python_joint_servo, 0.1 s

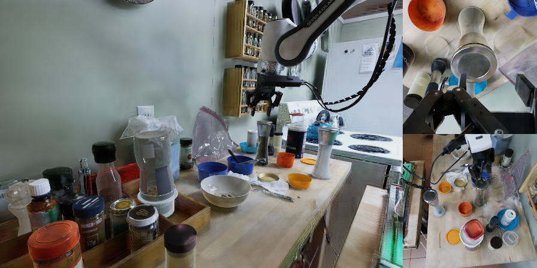R joints -17 -10 12 -142 -15 146 49, 514 -66 220, 22 -20 -95, 67 74 0, 62. Camera 97 734 314, 67 -71 -21, -73 -69 2
arm.servo_j([-0.291, -0.166, 0.215, -2.472, -0.265, 2.540, 0.852])
arm.gripper.move(0.062)

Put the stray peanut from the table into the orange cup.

arm.servo_j([-0.220, -0.330, 0.285, -2.604, -0.118, 2.402, 1.088])
arm.gripper.move(0.063)
